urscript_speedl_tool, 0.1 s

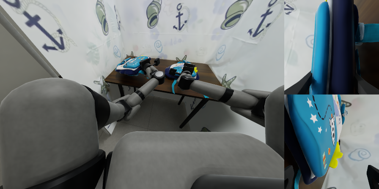R 333 320 540, 43 29 85, 13 -96 26, 89. L 0 292 621, -40 14 91, 29 96 -2, 42. Base. Camera 426, 0 72 69, 100 0 0

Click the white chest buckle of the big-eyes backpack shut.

speedl(in_tool([0.004, 0.006, 0.001, 0.00, 0.00, 0.00]), a=5) # right
rq_move(1) # right
speedl(in_tool([-0.044, 0.065, 0.022, -0.27, -0.18, 0.61]), a=5) # left
rq_move(255) # left
set_base([0.000, 0.000, 0.00])
